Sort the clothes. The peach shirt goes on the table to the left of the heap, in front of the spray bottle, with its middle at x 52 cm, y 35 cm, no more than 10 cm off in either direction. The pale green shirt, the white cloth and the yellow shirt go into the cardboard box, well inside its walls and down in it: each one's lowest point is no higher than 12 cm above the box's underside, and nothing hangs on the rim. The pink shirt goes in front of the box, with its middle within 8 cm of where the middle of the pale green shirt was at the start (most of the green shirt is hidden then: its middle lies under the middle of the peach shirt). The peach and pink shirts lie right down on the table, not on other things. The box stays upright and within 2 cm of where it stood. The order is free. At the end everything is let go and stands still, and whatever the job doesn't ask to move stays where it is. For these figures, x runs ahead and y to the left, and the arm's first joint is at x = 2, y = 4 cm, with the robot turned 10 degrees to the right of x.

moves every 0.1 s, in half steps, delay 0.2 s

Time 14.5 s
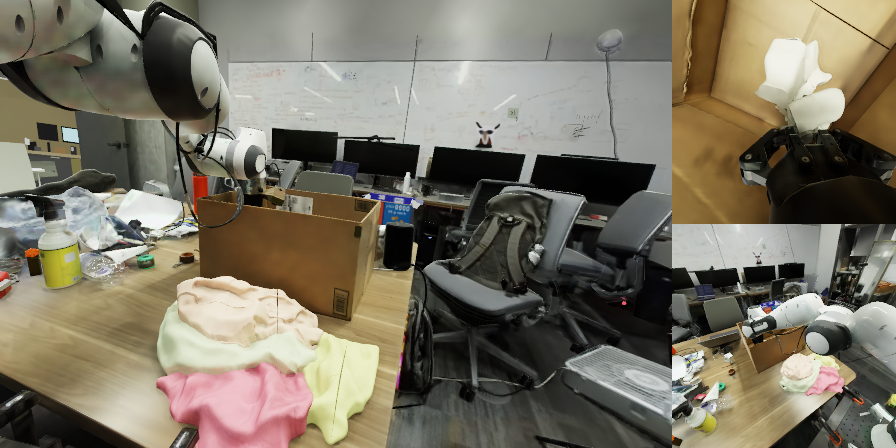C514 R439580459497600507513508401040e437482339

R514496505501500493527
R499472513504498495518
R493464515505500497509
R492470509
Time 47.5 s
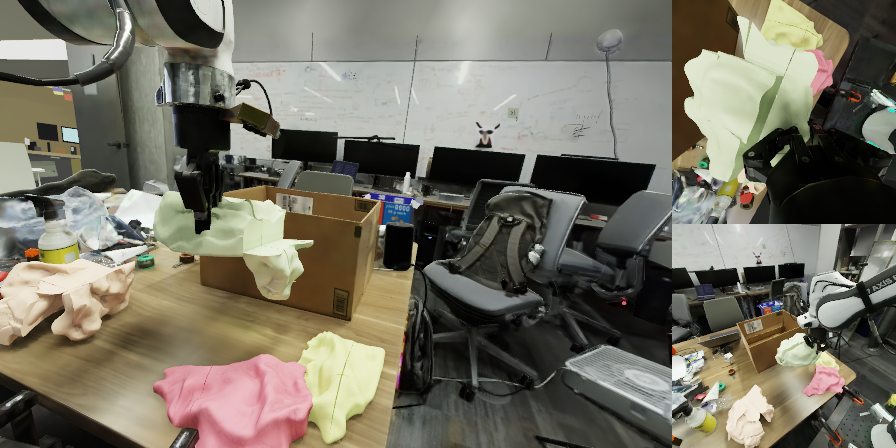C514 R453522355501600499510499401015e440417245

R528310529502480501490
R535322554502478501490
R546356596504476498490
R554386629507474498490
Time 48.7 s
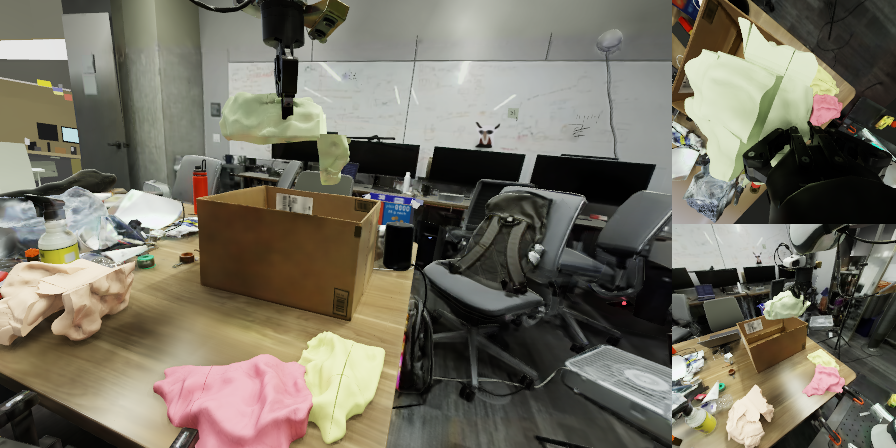C514 R479486404508599511533508406015e441420281

R562504697514476499490
R563524693514474499490
R546574660506478502490
R533614632498484509490
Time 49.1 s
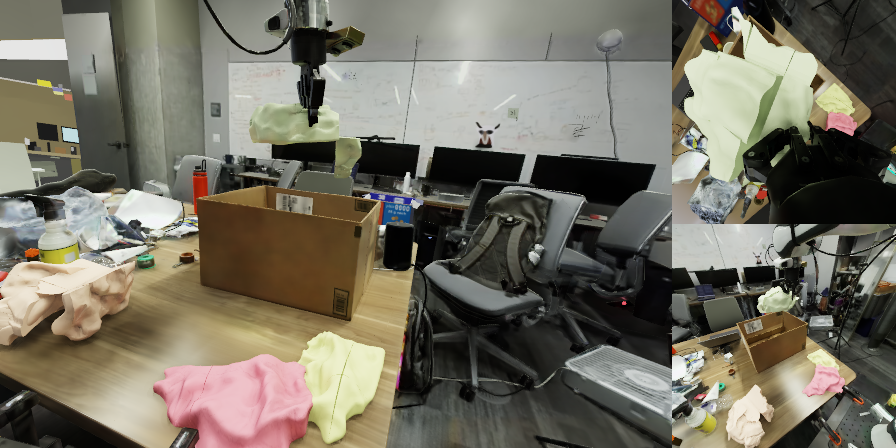C514 R489488428510598517541512410015e443430303

R515648590492488512490
R501664559491490513490
R494666537491492513490
R488662526493492515490
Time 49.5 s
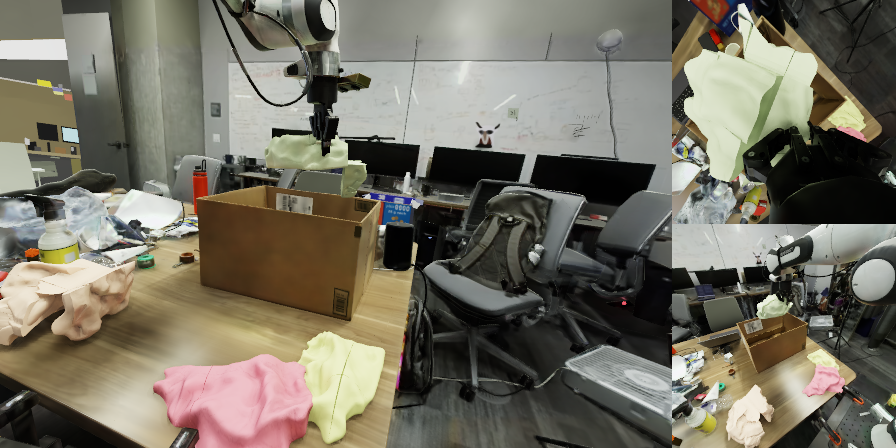C514 R494513439509599511544505410015e446444319

R486658519494494516490
R486660517496494517490
R486660517496496517490
R486658517496496517490
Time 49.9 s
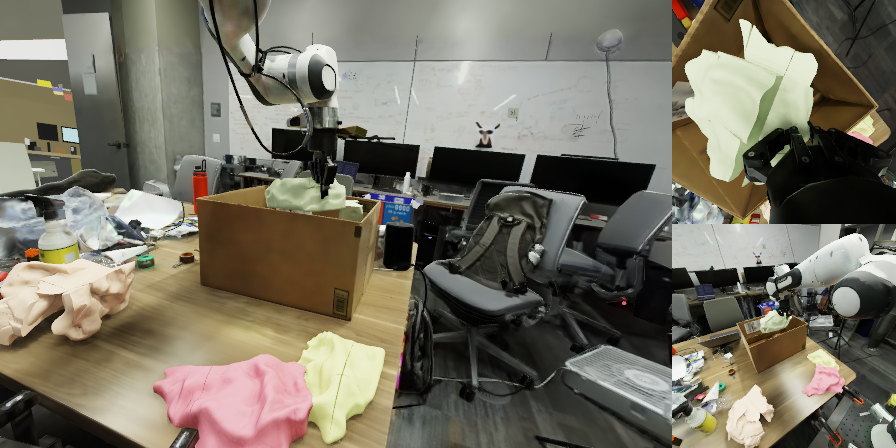C514 R494537440508600504544500410015e448453326

R486636517497496516490
R486614522500496516490
R486582525504496514490
R486558528505496512490
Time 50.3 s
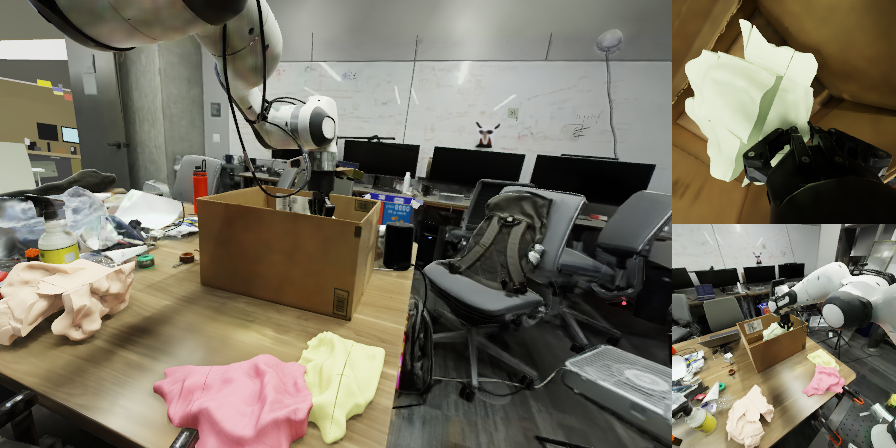C514 R494562438506600497544495411015e450463331

R486542525507498514490
R485538524507498514490
R483544522507498514490
R483554520507498514490
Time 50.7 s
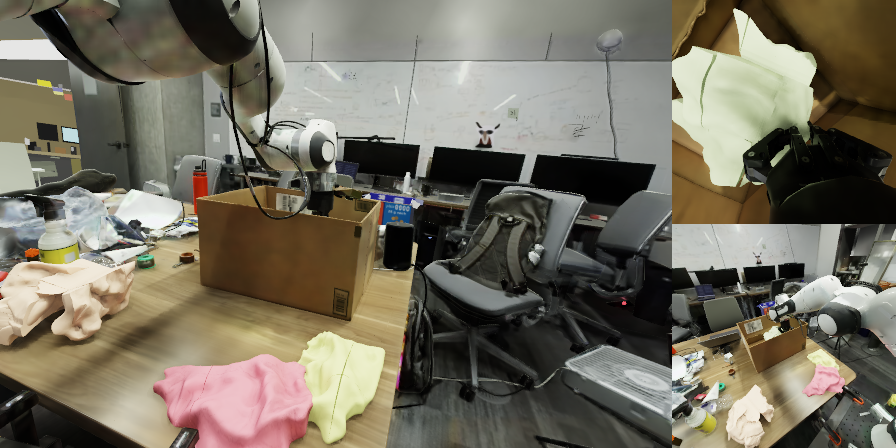C514 R495571439506600496545494411015e452470334

R479566518507498514490
R477576517507498514490
R473566516505498515490
R468558515505498515490
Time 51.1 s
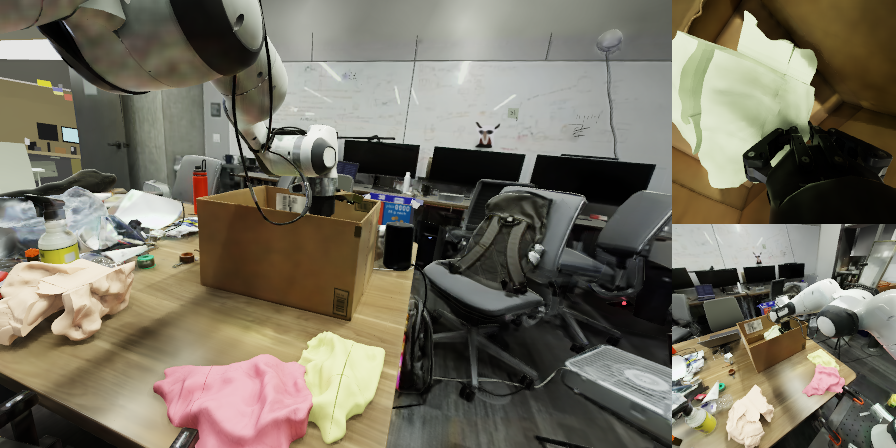C514 R496575440507600497544495411015e452472335

R466550515505496515490
R464544514505496515490
R463536513502496515490
R462534510502496515490
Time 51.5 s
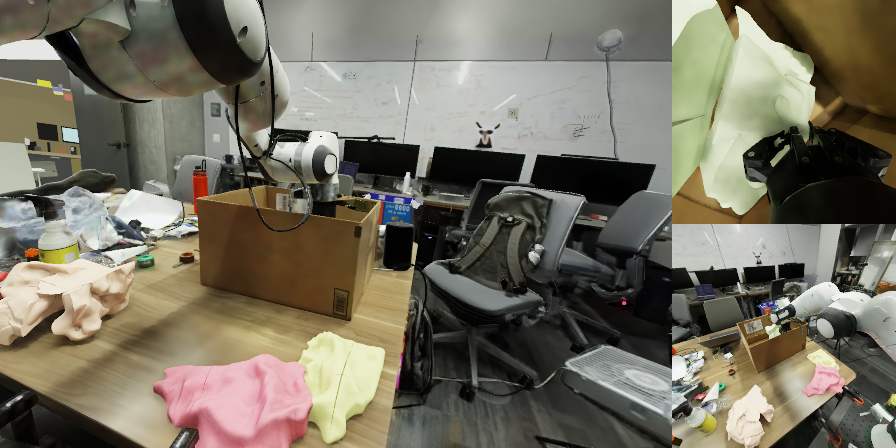C514 R497577441507600498544496410015e453474335

R462534510502496515490
R462534507502496515490
R462534507502496515536
R462534507502496515536
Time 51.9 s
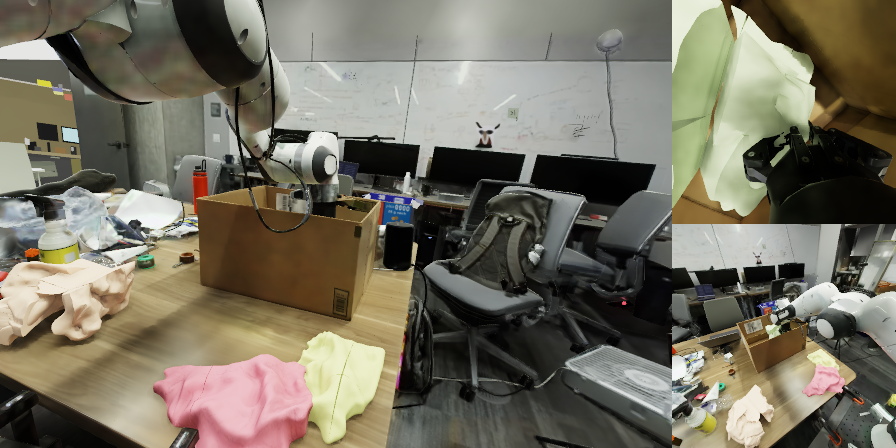C514 R497577441507600499544496410015e453475335

R462532507502496515535
R471522509504498514526
R485504511504498511517
R498490511503500508509
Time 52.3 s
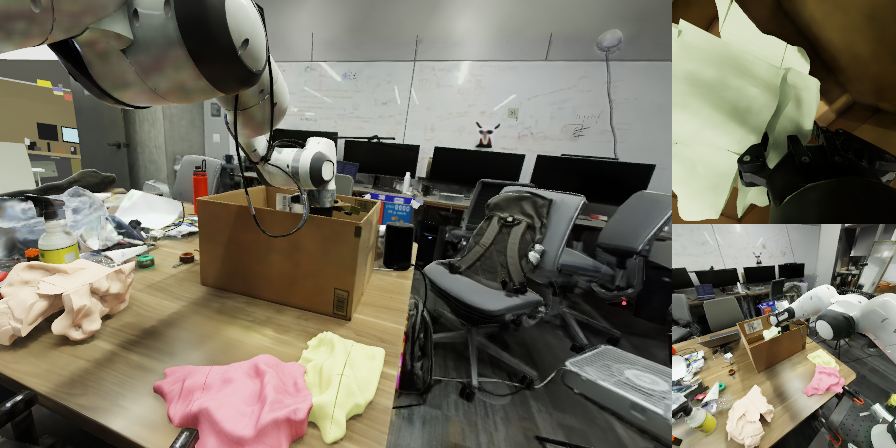C514 R492583440503600498545496411042e453476336

R502482510503500505500
R503486505
R498492499
R495498493
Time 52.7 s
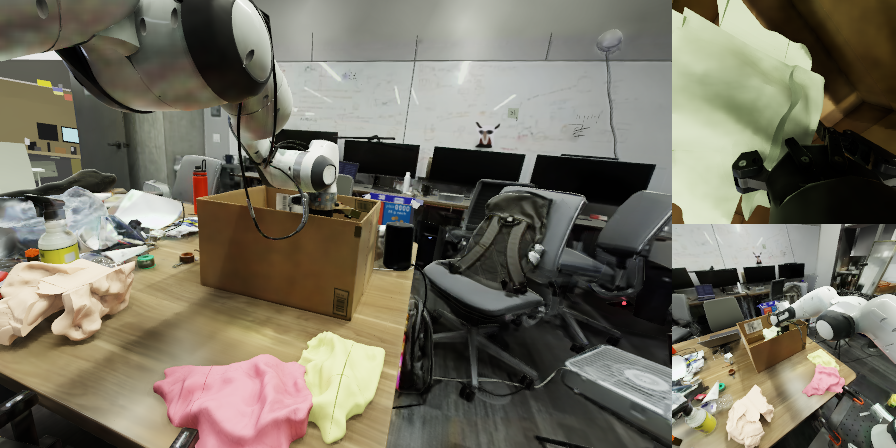C514 R493581443500600501546501411051e454477336

R494500492
R497502492
R500500494
hold
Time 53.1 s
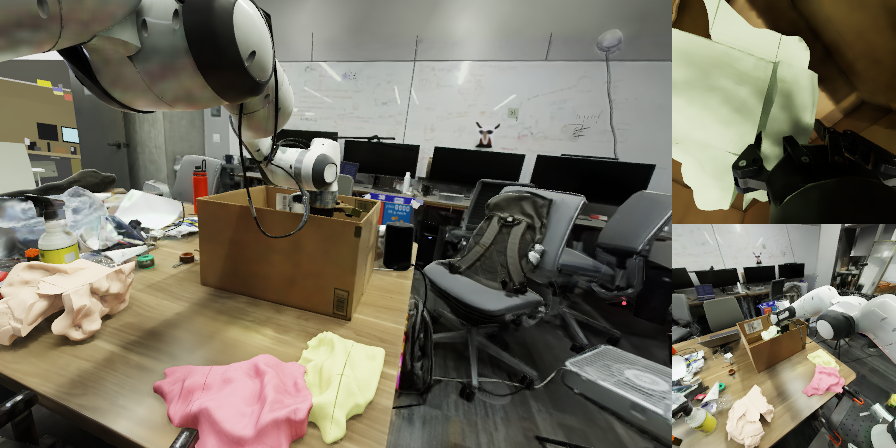C514 R492581442499600500546500411051e455477336

hold
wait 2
R500476497
R500454494
R499410492
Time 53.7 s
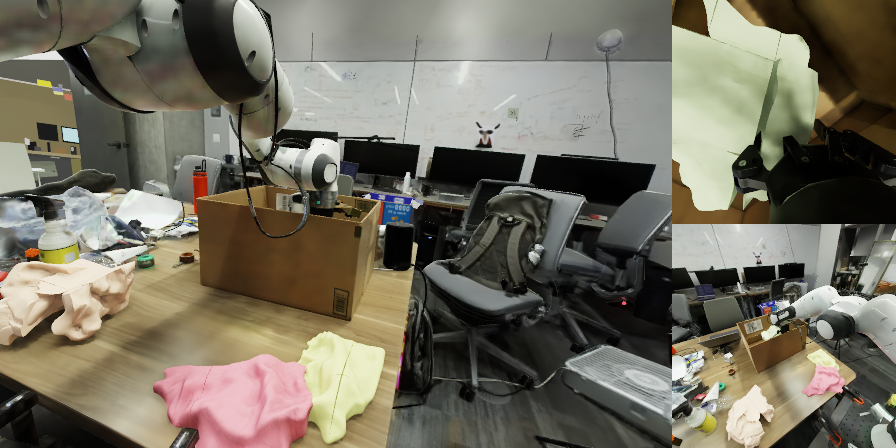C514 R492581442499600500546500411051e454476335

R499370486
R500332479500500497500
R501308472
R499300465497500495500
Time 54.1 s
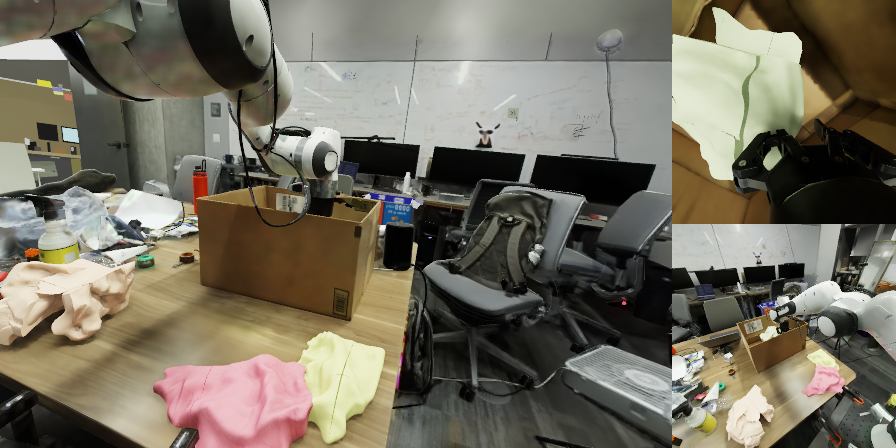C514 R491568443498600501546501411051e454471333

R496302459497502495500
R495318451497502495500
R495332445497504495500
R491374426497520495533
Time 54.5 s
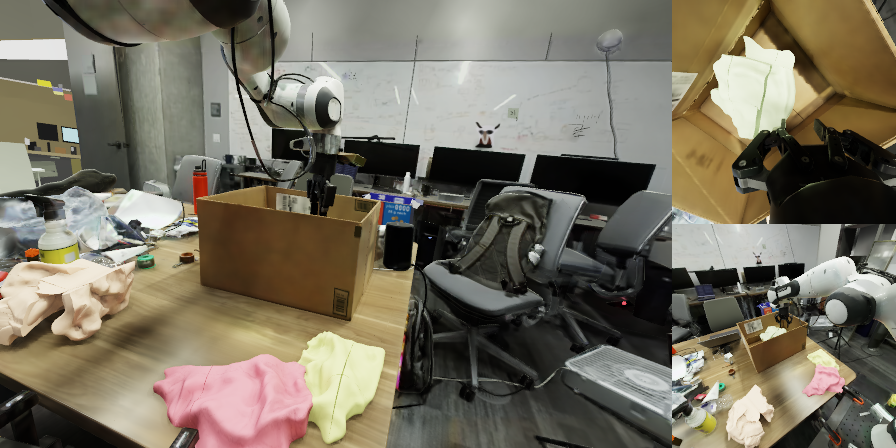C514 R491535441499600501547502412051e453457327

R485408407497538495533
R479452378495558496531
R474480353495570496522
R469498335497578495514
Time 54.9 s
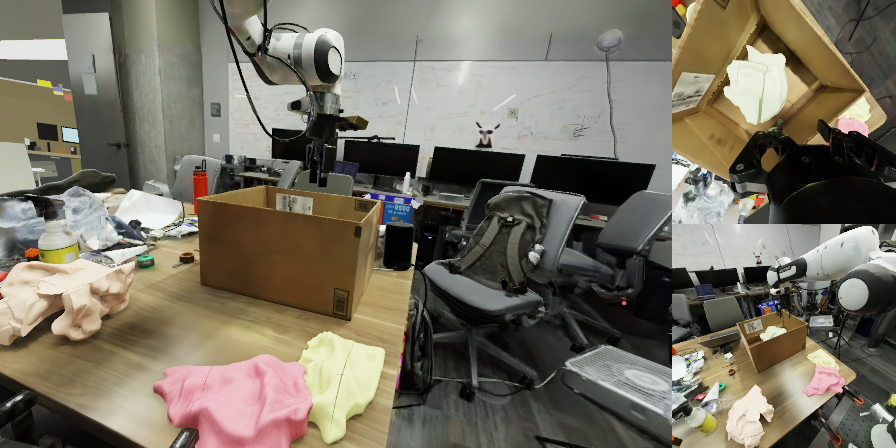C514 R489521433499600501535501406071e450446320

R465508324500580494505
R460512317501582496500
R457514314501582496500
R459522319504582495500
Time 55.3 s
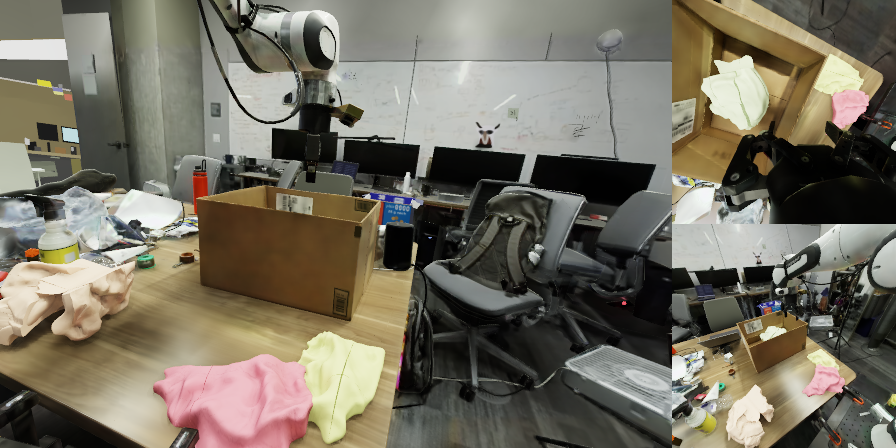C514 R485521414499600498497498400084e446432305

R459530324505580494500
R462546334505580494500
R462558342505580494500
R464572352505582494500
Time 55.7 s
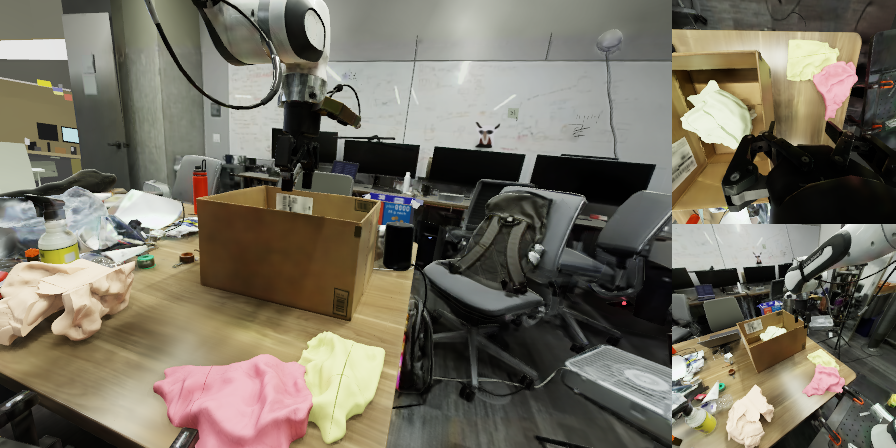C514 R480526389499600496453496412084e443421286

R466582362507582495500
R468590369507580495500
R471594374505580494500
R474596377507580492500
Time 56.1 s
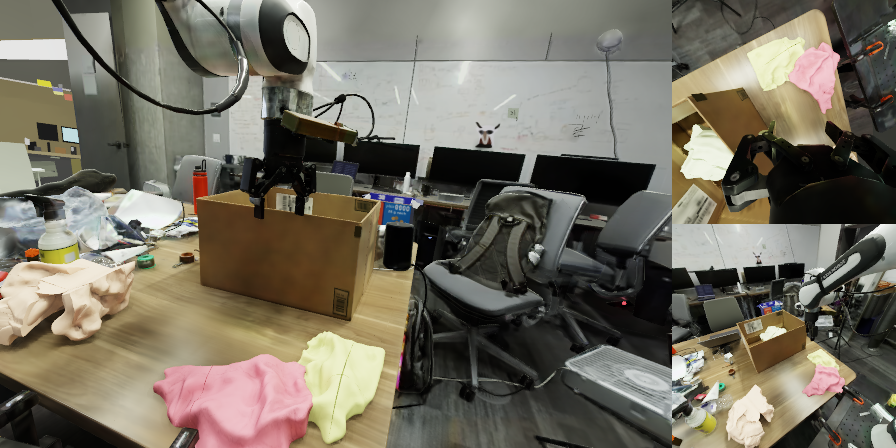C514 R475539371498600495422496438084e442418275

R476596381507580492500
R476594381507580492500
R475594383507580495500
R475588388507578495500
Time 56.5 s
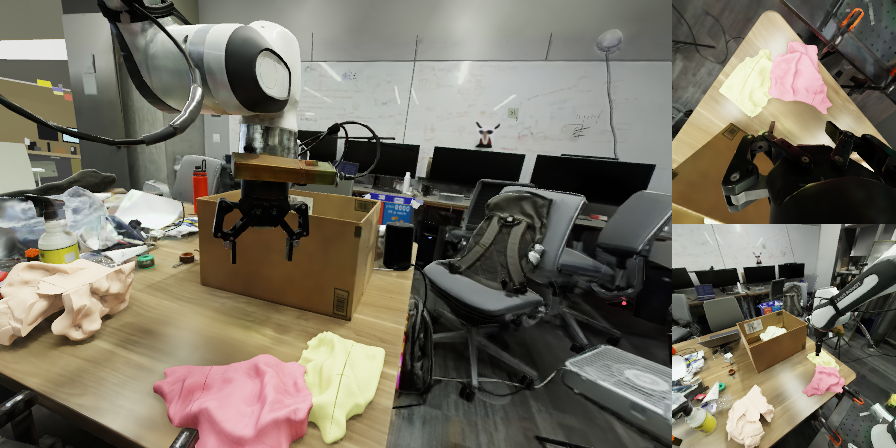C514 R472553356498600495405497469084e442417270

R474584393507576495500
R477568414505562494500
R481554430505550494500
R489530461505532494500
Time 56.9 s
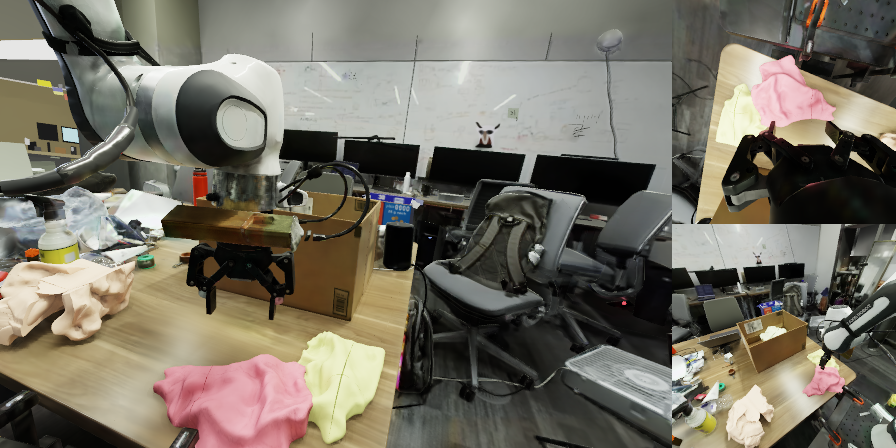C514 R468567340497600496400497506084e442417269

R494514482505518494500
R500504494504508495500
R502500501504504495500
R502500501504502495500
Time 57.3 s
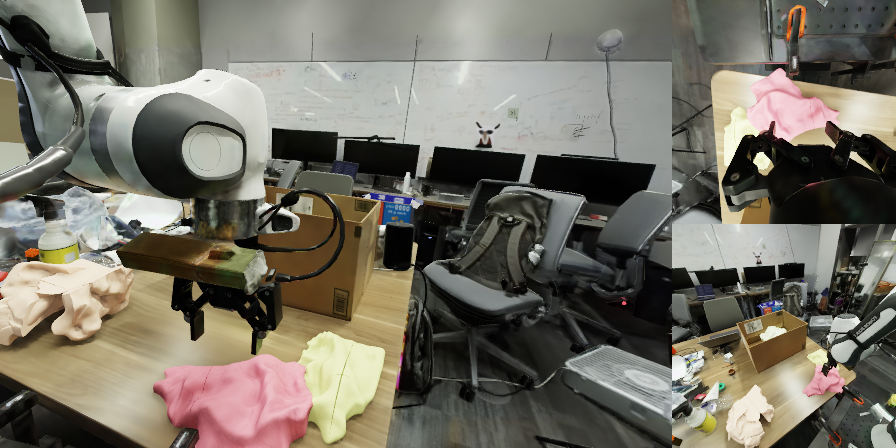C514 R466571335498600497402498519084e442417269

hold
hold
hold
hold
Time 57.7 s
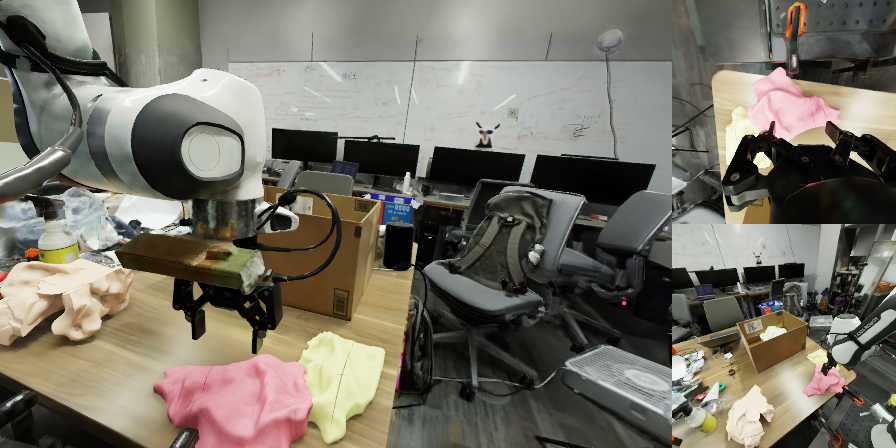C514 R467571336499600498402499520084e442417269

hold
hold
hold
hold
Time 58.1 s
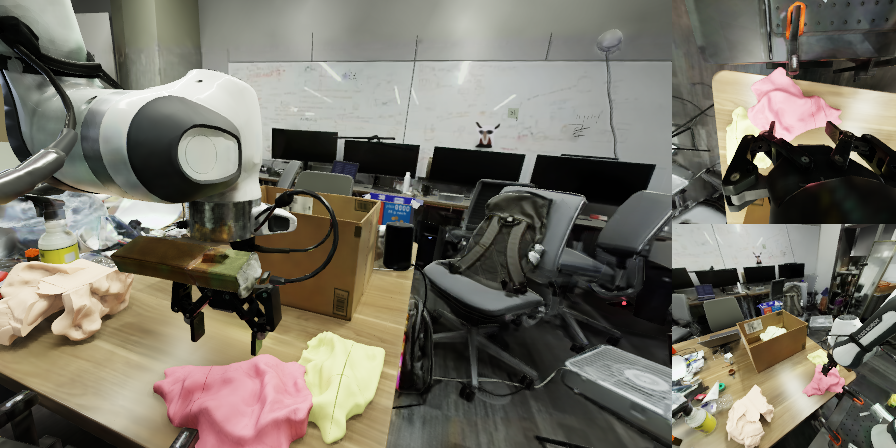C514 R467571336500600499402500520084e442417270

R499518502503498500500
R497538503
R495570503504498498500
R493596502503498497500
R493610502
R496618502
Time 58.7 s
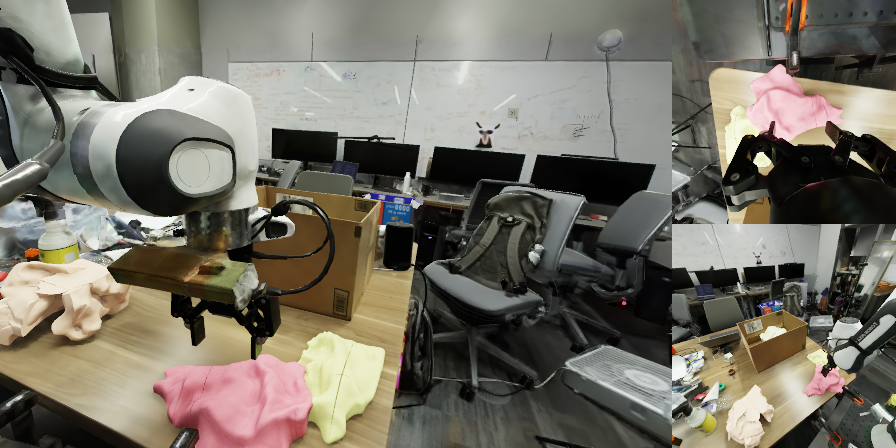C514 R466576336501600503402500521084e444418276

R502608501496496499500
R510596506
R515580507
R515570510
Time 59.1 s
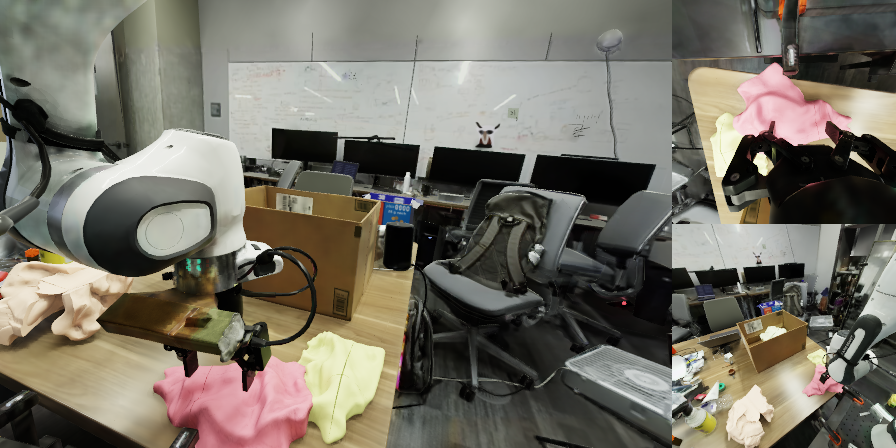C514 R464590335502600503402501520084e448425293

R513564509
R511560509
R510548506497498500460
R510536506497498500460
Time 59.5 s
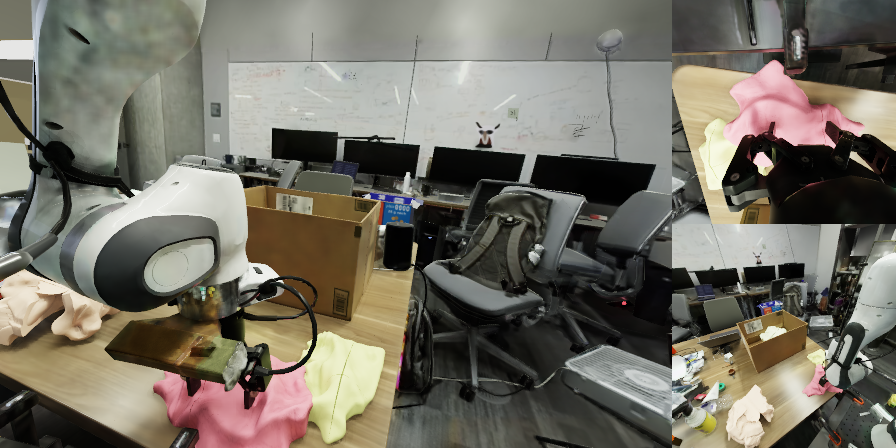C514 R464597335501600503402501520083e452430302

R510524506497498500460
R510518506498498499460
R510514504498496499460
R509514502497496500460
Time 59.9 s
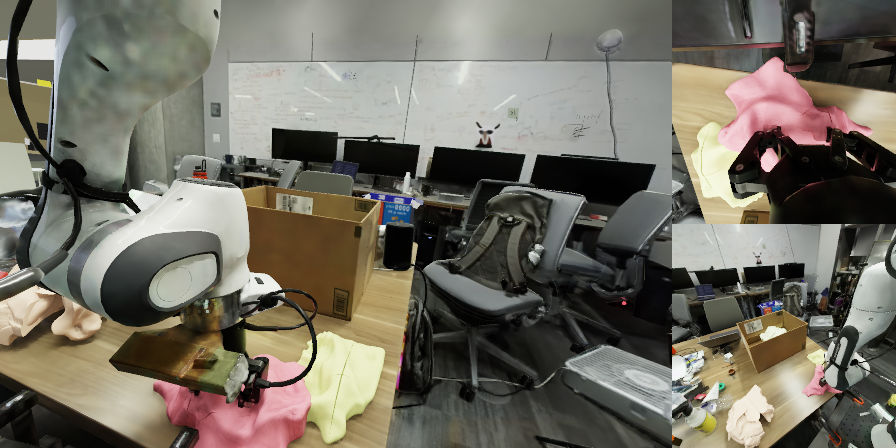C514 R465599336501600503402501520062e453432305

R509514502497498500460
R507514501497500500460
R506514500
R506512500
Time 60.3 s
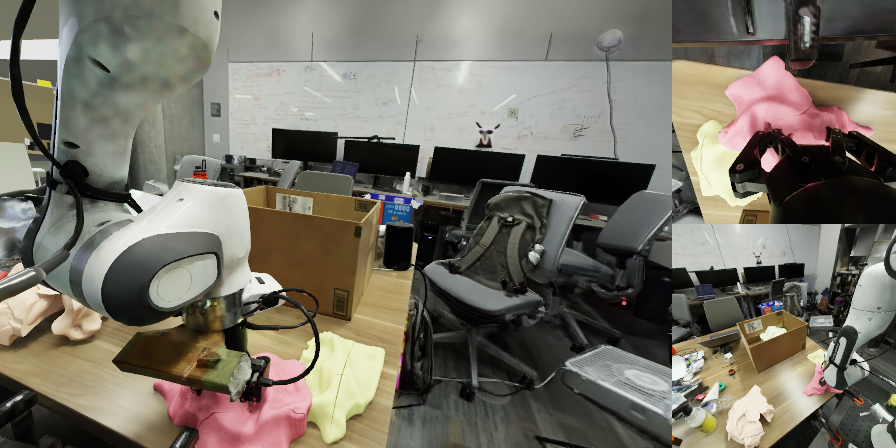C514 R465599336501600503402501519062e453432305

R504512498
R504512498
R504512498
R504512498
R504512498
R504512498
R504512498
R504512498
R504512498
R504512498
R501494511
R497476524
R490464555
R480454581
R471454610
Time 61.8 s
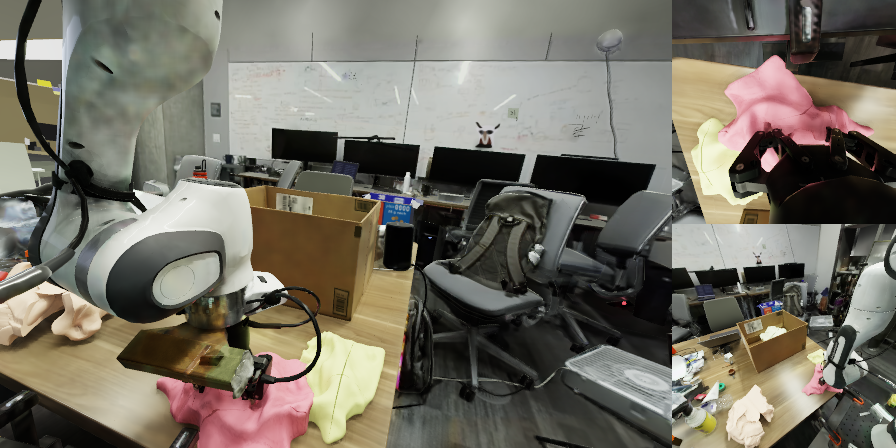C514 R465599339501600502402501519062e452432305

R466458627
R464468630
R468478626
R477500602
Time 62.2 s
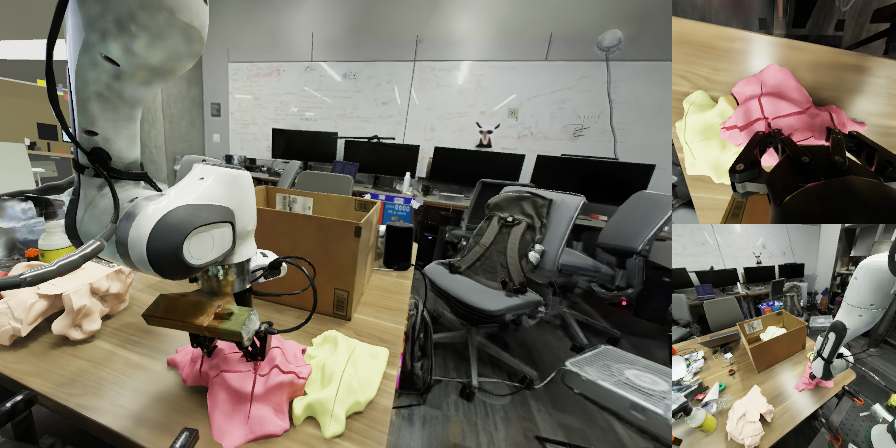C514 R461594356501600503401500517062e446432306

R486520580496504499490
R494538556494504498490
R496548541494504498490
R499538526494506498523
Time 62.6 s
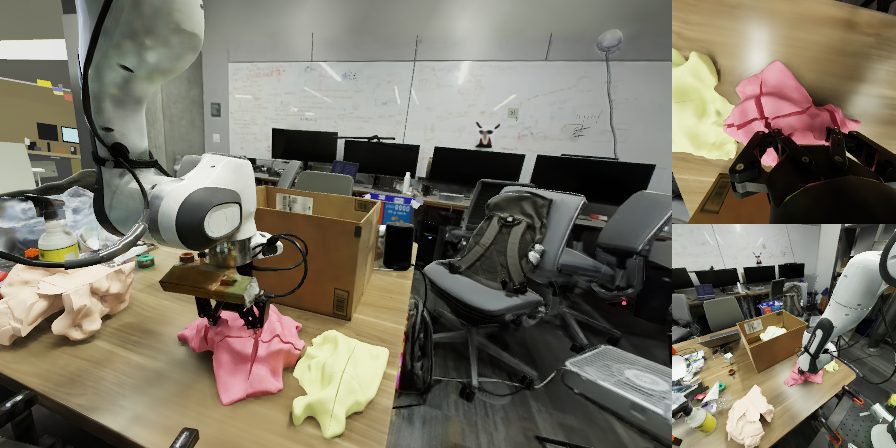C514 R457594371501600504401500517062e443434310

R501522514497506497523
R501506508497504497523
R502496504498504499516
R500492503498504499507
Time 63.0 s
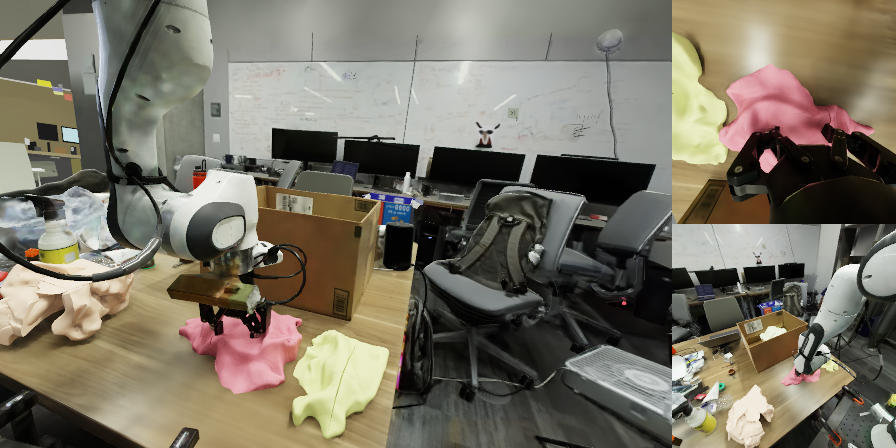C514 R457600374501600502401500517081e443439315

R500492500
R501492498
R500494497
R500494497
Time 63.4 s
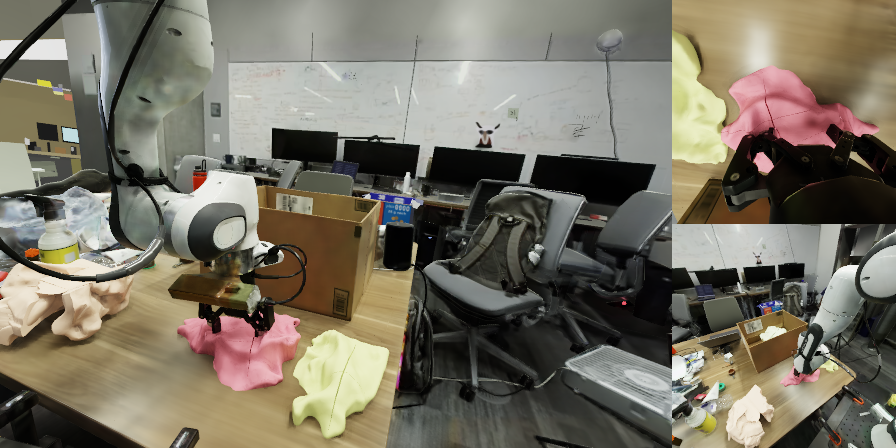C514 R457600374501600502402501518084e442439316

R500494497
R500494497
R500494497
R500494497
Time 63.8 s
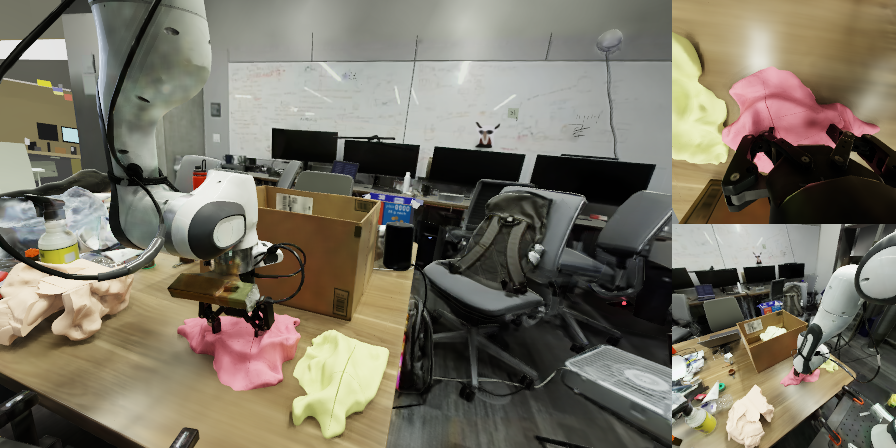C514 R457599374501600501402501519084e442439316

R500496497
R500498497
hold
R498500496
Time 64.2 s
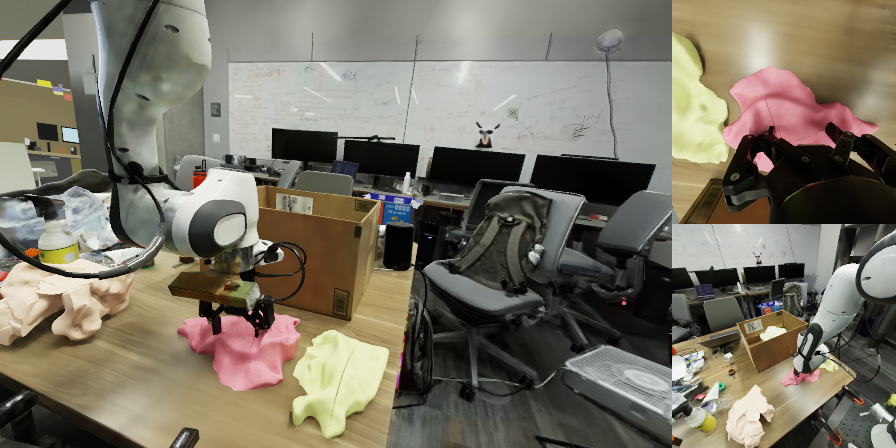C514 R457599374501600501402501519084e442439315

R498500496
R498500496
R498500496
hold
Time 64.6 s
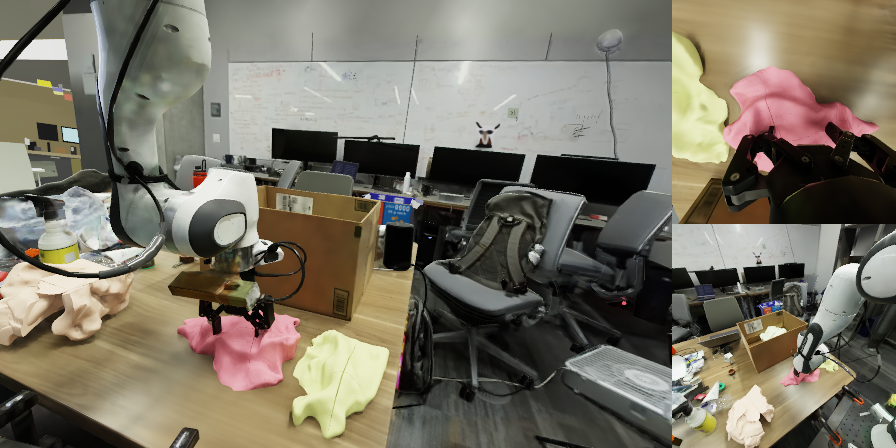C514 R457599374501600501402501519084e442439315

R500476497
R500452500
R500408500
R501372498
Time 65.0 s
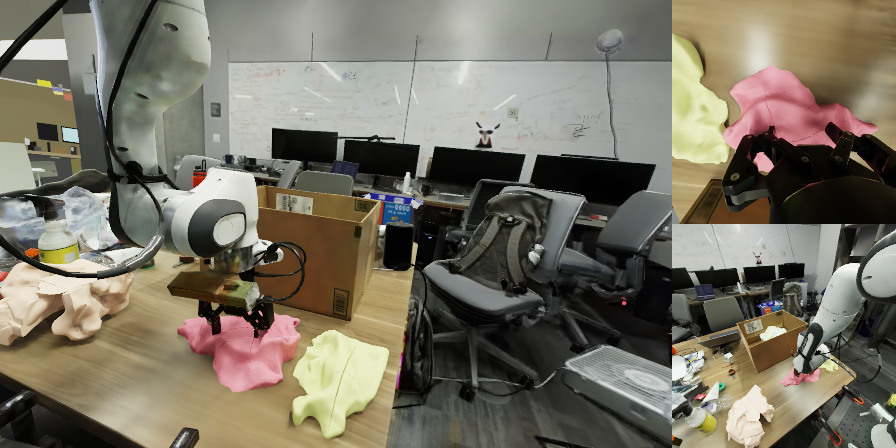C514 R457596374501600501402501519084e441435312

R536354486502502501500
R567348471503502505500
R619390452504504511500
R656434440504504514500
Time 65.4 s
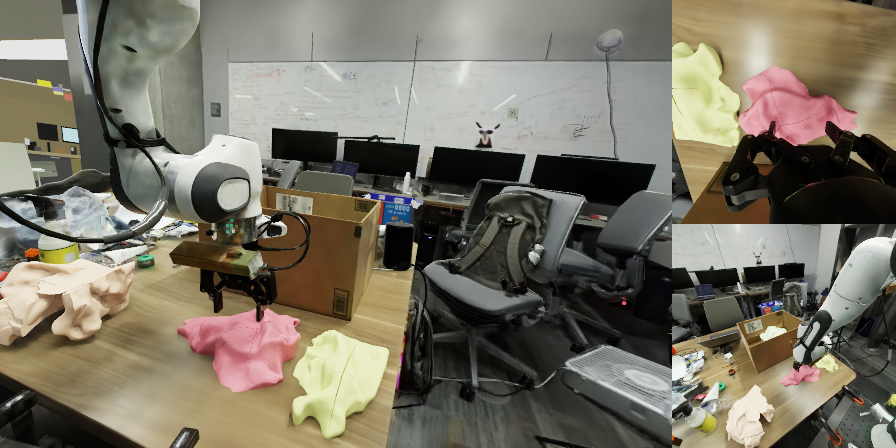C514 R459580375499600501402499521084e442429302

R680472434503506518500
R686498436504506520500
R682506446504504520500
R683506460504504520500
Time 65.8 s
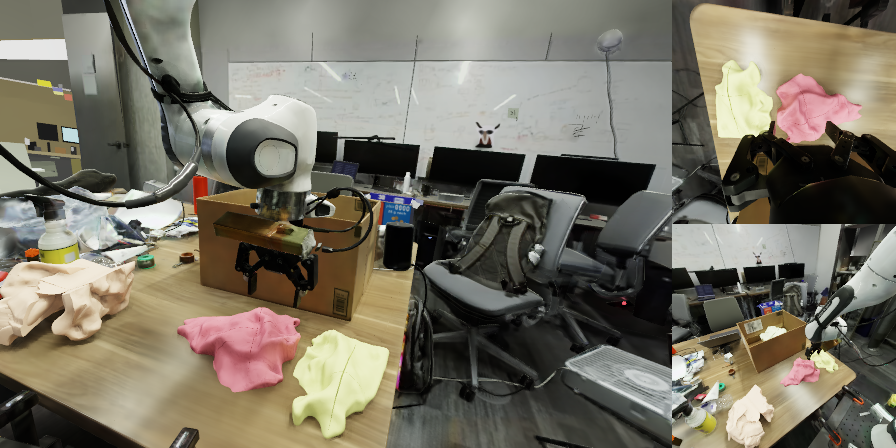C514 R483571364491599503404490526084e448423290

R672510472504502517500
R664516479502502515500
R635522488502500513500
R610524495501500508500
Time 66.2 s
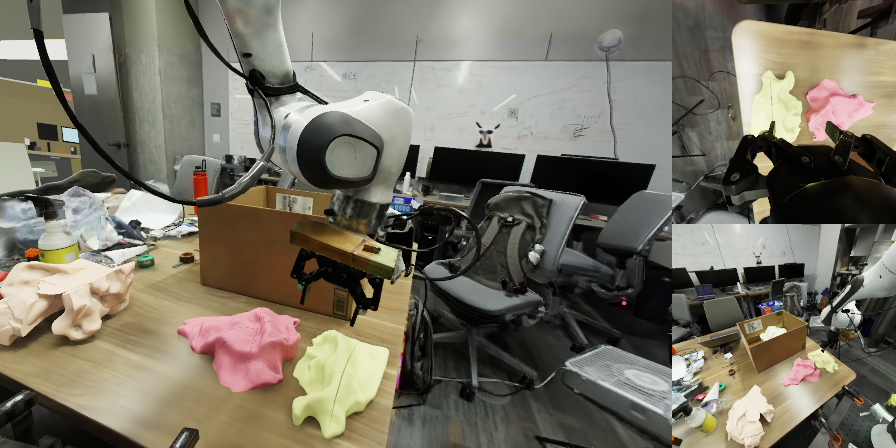C514 R507568355481598507407480529084e456425289

R573526508
R545524512
R528522516
R522518514
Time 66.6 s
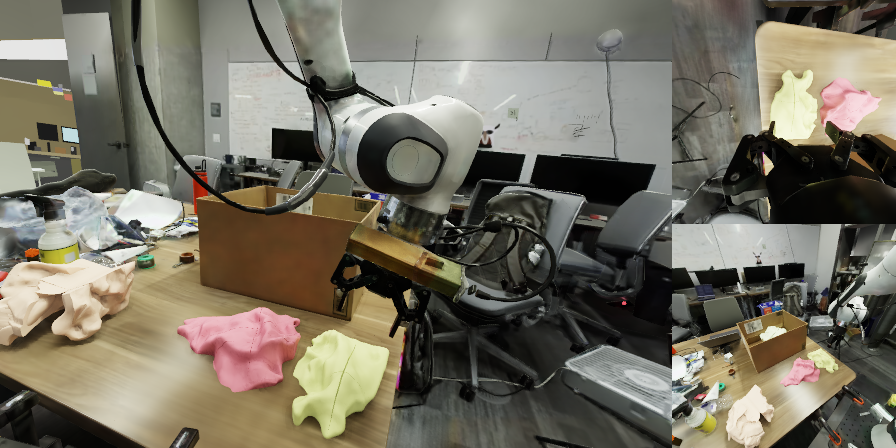C514 R518569352477597508408476531084e462428291

R521516513
R521516513
R518516510
R513514506
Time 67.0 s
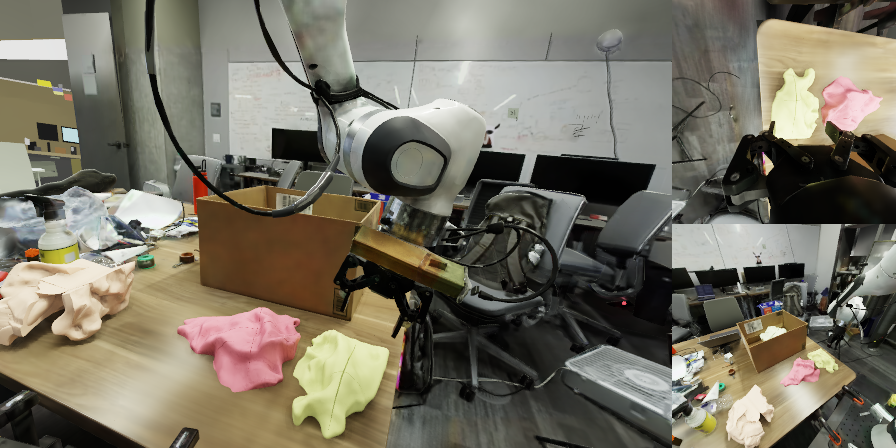C514 R519570353477597508408476530084e463429293

R509510502
R506504500
hold
R500494497
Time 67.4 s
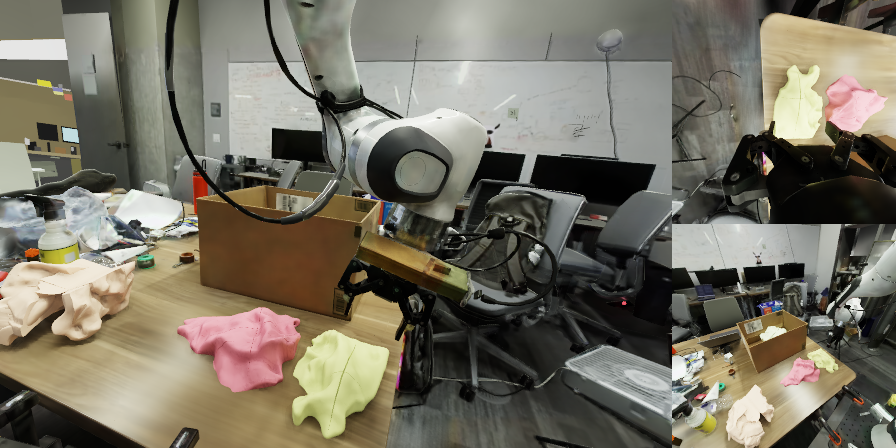C514 R520572354477597507407476529084e464430295

R497494497
R496494499
R494494500
R494494500
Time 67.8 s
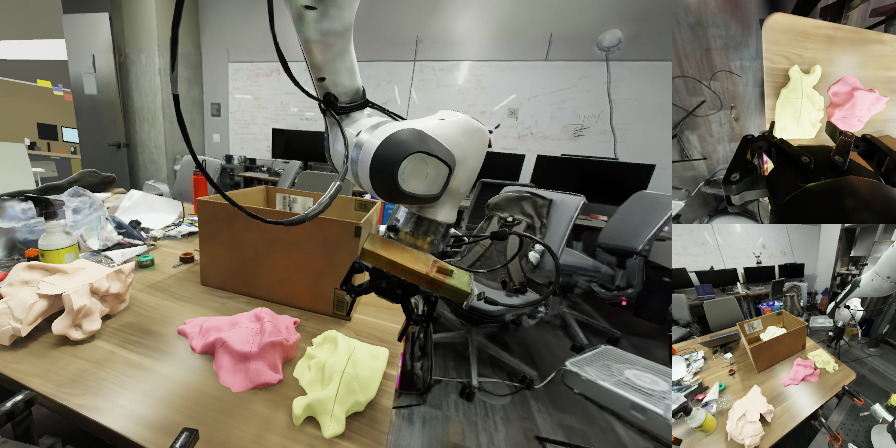C514 R521572354477597507407476529084e465431295

R496494499
R496494499
R497494497
R497496497
R495498496
R495500496
R495502496
R495502496
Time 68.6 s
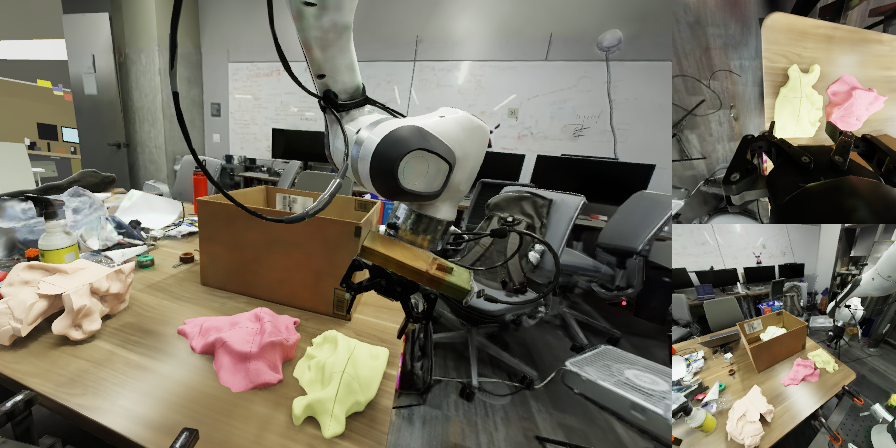C514 R521571355477597507407476529084e465430294

hold
hold
hold
hold
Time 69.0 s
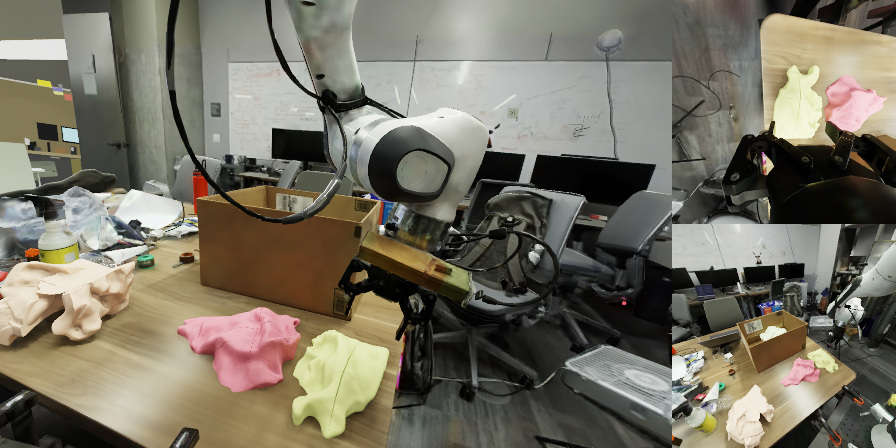C514 R520571354477597507408476529084e465430294

hold
R505520504500506500500
R508540507500514500500
R509570508500520500500
R512596511498524499500
R513614509496518499500
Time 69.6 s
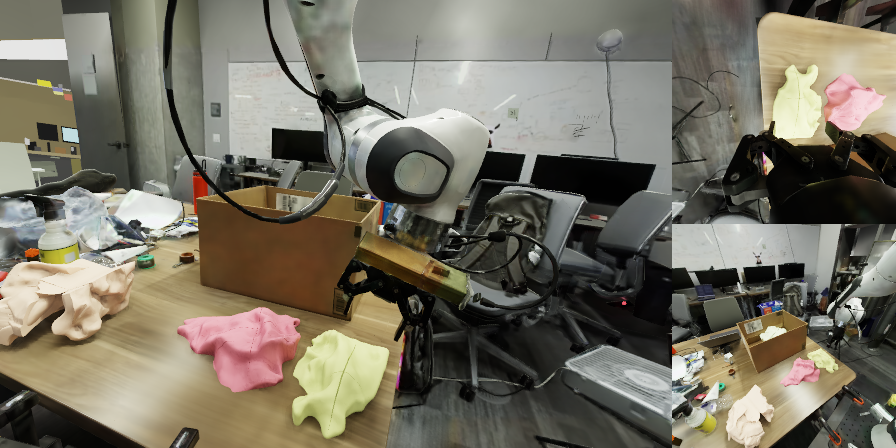C514 R520573354476597509409475533084e465431295

R513618509496510499500
R515606510496506499500
R519590514
R521576516
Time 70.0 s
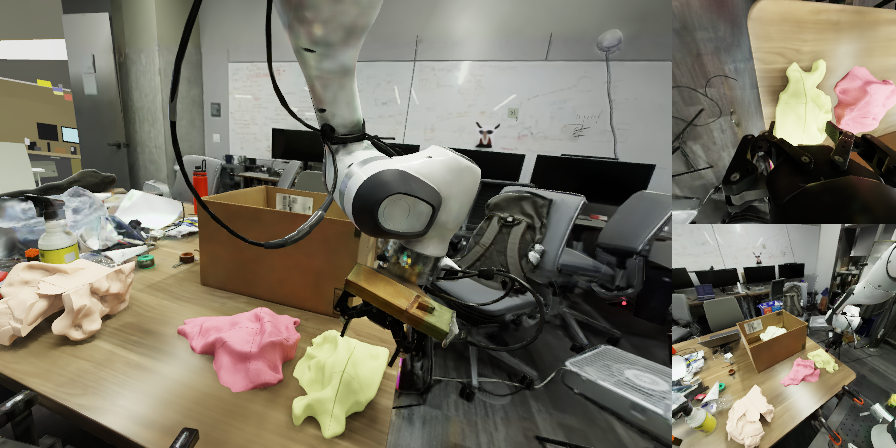C514 R519586354477597510412475540084e469436300

R522566517
R521562516
R519560514
R518548513501496498460
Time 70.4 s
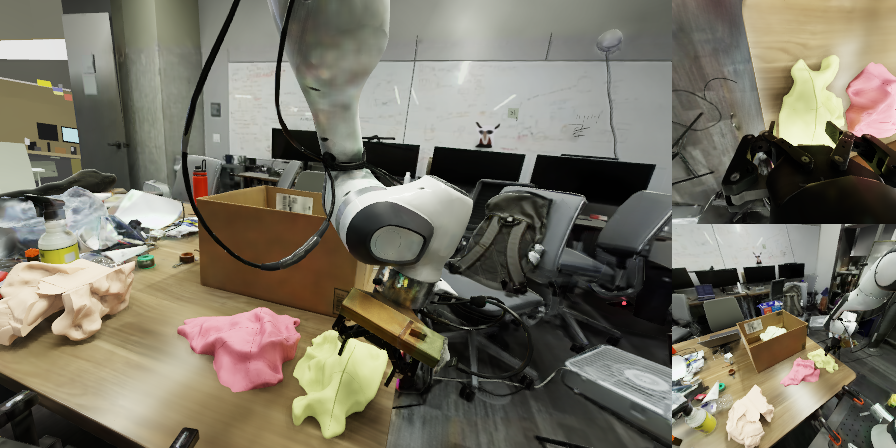C514 R519594354477597509412475541084e473441304

R518538513501496498460
R518528513501498498460
R518522513501498498460
R518520513501498498460
